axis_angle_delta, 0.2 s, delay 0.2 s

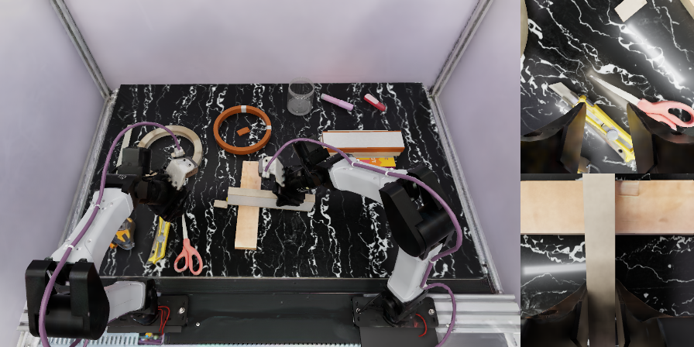R 292 -25 51, 2 72 -70, 100 -4 -1, 22. L 249 248 98, 38 -41 -83, -72 -70 1, 45. Camera -174 7 949, 52 2 -85, 1 -100 -2

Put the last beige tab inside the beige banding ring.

right position: 0.0 0.0 0.0; rotation: 0.67 0.01 0.75 0.2; gripper: 0.0
left position: 1.8 -4.0 0.4; rotation: -0.23 -0.05 -0.97 24.4; gripper: 4.5
